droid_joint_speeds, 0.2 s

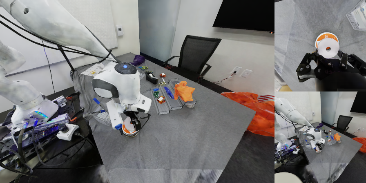R joints -36 33 -8 -117 8 149 -39, 426 -413 58, -1 0 -100, 21 98 0, 81. Camera 314 -653 535, 39 62 -67, 82 -58 -6

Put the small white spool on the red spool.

[0.02, 0.01, 0.00, 0.03, 0.00, -0.02, 0.02, 0.00]
